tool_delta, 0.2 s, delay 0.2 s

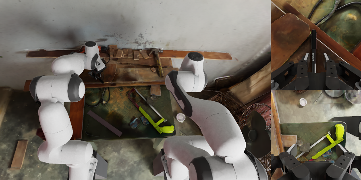R 274 884 517, -1 100 2, 0 2 -100, 85. L -284 1078 768, -5 100 -5, -72 -6 -69, 31. Camera 1196, 1 86 51, 100 -2 0

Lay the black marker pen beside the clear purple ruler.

L494493517502499502501
